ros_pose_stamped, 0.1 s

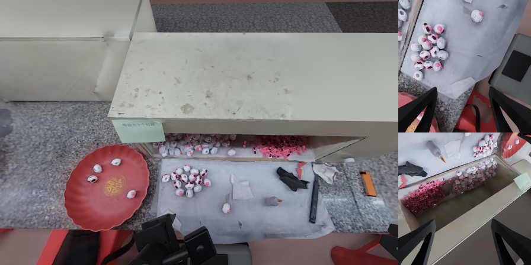R 338 -240 257, 54 55 -63, -14 80 58, 73. L 322 99 105, 35 -26 -90, -88 -41 -23, 68. Camera 371 44 538, 43 2 -90, 2 -100 -1
right_pose: {position: {x: 0.3378, y: -0.2402, z: 0.2568}, orientation: {x: 0.024, y: 0.904, z: 0.313, w: 0.291}}
right_gripper: {position: 0.0728}
left_pose: {position: {x: 0.3223, y: 0.0993, z: 0.1054}, orientation: {x: 0.808, y: -0.545, z: 0.224, w: 0.008}}
left_gripper: {position: 0.0681}

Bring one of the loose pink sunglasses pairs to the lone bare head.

right_pose: {position: {x: 0.3696, y: -0.2313, z: 0.2205}, orientation: {x: 0.034, y: 0.870, z: 0.422, w: 0.252}}
right_gripper: {position: 0.0650}
left_pose: {position: {x: 0.3282, y: 0.0608, z: 0.0774}, orientation: {x: 0.835, y: -0.449, z: 0.313, w: 0.052}}
left_gripper: {position: 0.0594}
